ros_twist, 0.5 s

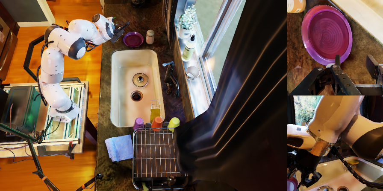R 381 597 118, 39 31 -87, -68 -53 -50, 48. Camera 522 -549 1284, 3 45 -89, 100 -3 2

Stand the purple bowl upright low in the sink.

twist: {linear: {x: 0.000, y: 0.000, z: -0.001}, angular: {x: 0.00, y: 0.00, z: 0.00}}
gripper: {position: 0.047}
